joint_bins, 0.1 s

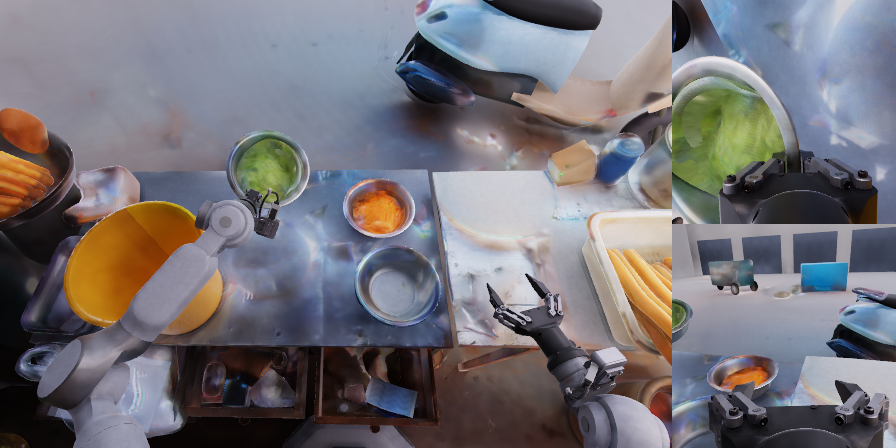R joints -97 62 71 133 41 -36 -27, 419 -339 274, 93 24 -28, 24 -97 -2, 90. L joints 7 -45 22 -92 50 18 68, 683 258 188, 67 8 -74, -71 39 -59, 15. Camera 153 1 974, 50 4 -86, 1 -100 -3

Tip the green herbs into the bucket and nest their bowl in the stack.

128 128 128 128 128 128 128 255 125 138 127 123 128 115 124 0
